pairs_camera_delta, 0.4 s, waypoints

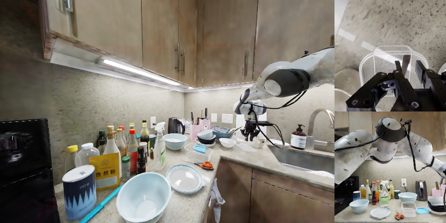R 679 235 778, 1 99 13, -99 -1 12, 30. Camera 391, 0 -100 -7

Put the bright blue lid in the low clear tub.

position x=-9 y=-33 z=-4 rotation rx=-0.2 ry=-0.1 rz=+0.1 grip=+10
